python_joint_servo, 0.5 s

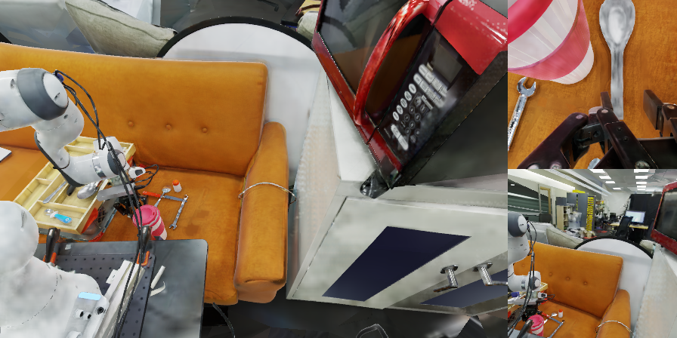R joints 13 77 -3 -96 -3 140 8, 385 38 107, -51 -20 -84, -13 98 -15, 36. Camera -125 -418 1092, 61 -2 -80, -3 -100 0
arm.servo_j([0.232, 1.352, -0.060, -1.667, -0.047, 2.450, 0.133])
arm.gripper.move(0.036)

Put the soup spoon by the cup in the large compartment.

arm.servo_j([0.232, 1.381, -0.058, -1.615, -0.059, 2.419, 0.119])
